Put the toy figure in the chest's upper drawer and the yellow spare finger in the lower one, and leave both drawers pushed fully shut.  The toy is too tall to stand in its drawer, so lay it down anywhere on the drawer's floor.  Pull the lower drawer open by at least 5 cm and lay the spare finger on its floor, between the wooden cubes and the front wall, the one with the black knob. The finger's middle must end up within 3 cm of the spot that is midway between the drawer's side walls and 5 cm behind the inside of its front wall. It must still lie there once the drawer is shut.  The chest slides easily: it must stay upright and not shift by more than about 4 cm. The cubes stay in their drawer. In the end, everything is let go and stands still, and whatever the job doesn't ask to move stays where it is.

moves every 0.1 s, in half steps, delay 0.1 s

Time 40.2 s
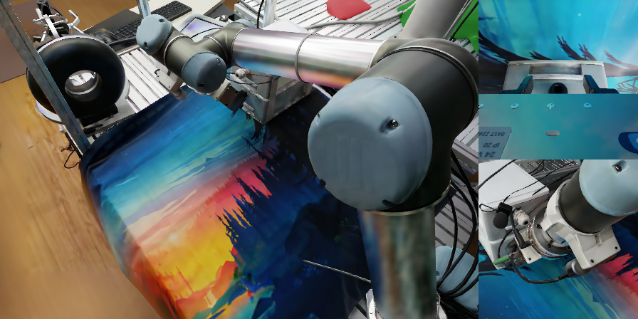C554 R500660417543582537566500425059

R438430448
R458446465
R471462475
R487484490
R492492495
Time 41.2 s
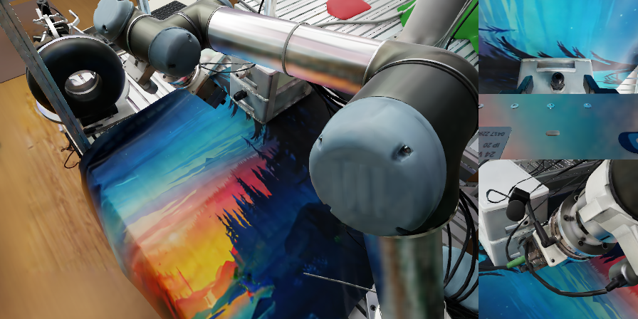C554 R489647408543582538566500425059

hold
hold
hold
hold
hold
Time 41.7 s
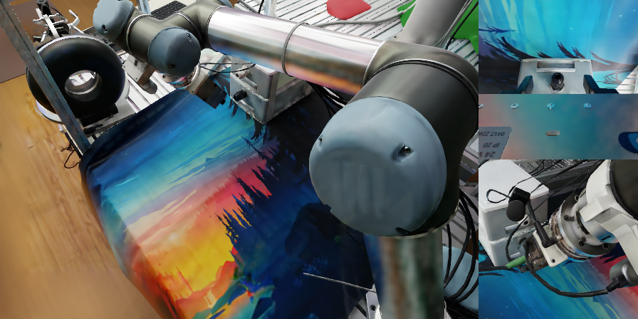C554 R489647408543582538566500425059

hold
hold
hold
hold
hold
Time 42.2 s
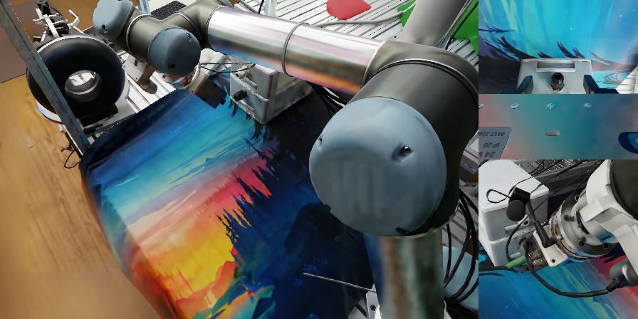C554 R489647408543582538566500425059

done
